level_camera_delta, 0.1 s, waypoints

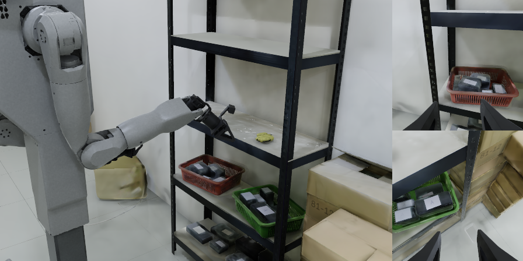R 146 589 1522, 74 67 3, 3 1 -100, 36. L -290 745 1836, 63 3 77, 77 -1 -63, 42. Base. Camera 1096, 0 34 94, 100 0 0

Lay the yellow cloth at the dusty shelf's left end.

R500500501499499500499 L500500500500499499499 B519507502
